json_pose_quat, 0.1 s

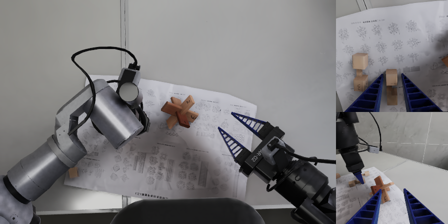R 320 -144 125, 69 71 -10, 72 -70 0, 42. L 349 82 17, 16 -6 -99, -29 -96 1, 35. Camera 143 -8 1129, 20 -1 -98, -3 -100 0
{"right": {"position": [0.320, -0.144, 0.125], "rotation": [0.261, -0.683, -0.290, -0.617], "gripper": 0.042}, "left": {"position": [0.349, 0.082, 0.017], "rotation": [0.017, 0.986, -0.145, 0.085], "gripper": 0.035}}

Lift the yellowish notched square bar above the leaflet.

{"right": {"position": [0.320, -0.143, 0.125], "gripper": 0.043}, "left": {"position": [0.350, 0.083, 0.016], "rotation": [0.013, 0.986, -0.146, 0.085], "gripper": 0.000}}
